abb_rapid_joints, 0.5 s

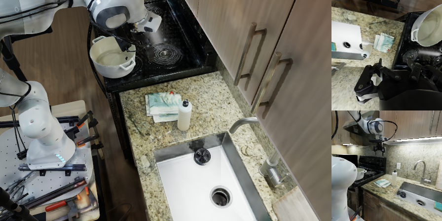R joints 7 -22 5 -127 6 118 2, 484 120 381, 18 10 -98, -15 99 7, 88. Camera 312 -738 1149, 17 57 -80, 96 -28 0
MoveAbsJ [6.6,-21.7,5.0,-126.6,6.0,117.8,1.6], vmax, fine, tool0;
g_MoveTo 87.6;

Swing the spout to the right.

MoveAbsJ [2.2,-21.3,2.9,-129.7,2.4,127.5,2.7], vmax, fine, tool0;
